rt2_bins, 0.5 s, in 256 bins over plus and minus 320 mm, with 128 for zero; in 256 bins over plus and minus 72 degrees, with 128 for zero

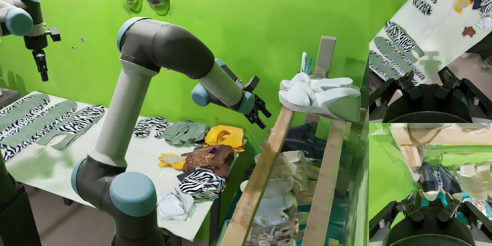R 632 -485 196, 1 -76 -64, -100 -2 0, 85. L 328 286 371, 0 0 -100, -64 -77 0, 85. Camera -633 -706 937, 78 35 -52, 41 -91 0

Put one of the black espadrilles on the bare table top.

0 127 115 114 128 128 131 21 128 128 128 128 128 128 0
